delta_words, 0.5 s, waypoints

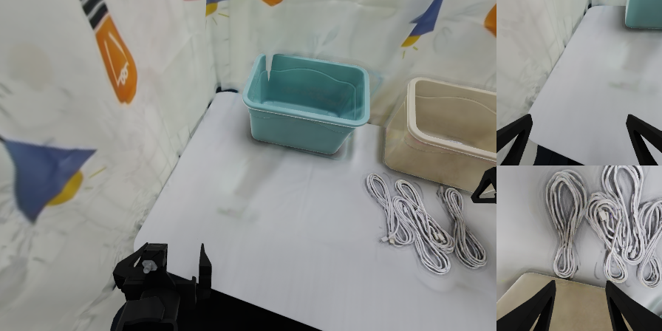R 505 431 171, -2 100 0, -100 -2 7, 51. L -139 437 71, -7 53 85, 99 12 1, 99. Base. Camera 557, 0 86 50, 100 0 0

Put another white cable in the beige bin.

R right 1 down 28 near 15 ccw 10 tipright 1 open 2 L right 0 tipaway 0
